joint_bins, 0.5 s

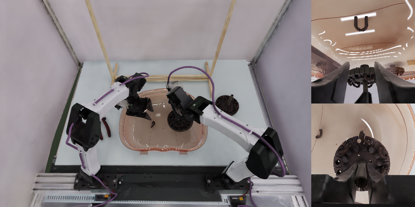R joints 45 86 72 -43 18 16, 281 -85 174, 59 15 -79, 37 -92 10, 15. L joints -29 109 89 -66 14 -107, 298 59 127, -5 -24 -97, 98 -21 0, 43. Camera -160 -7 976, 52 3 -85, 1 -100 -4

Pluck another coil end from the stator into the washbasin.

126 127 128 128 121 120 0 124 130 138 124 134 121 126
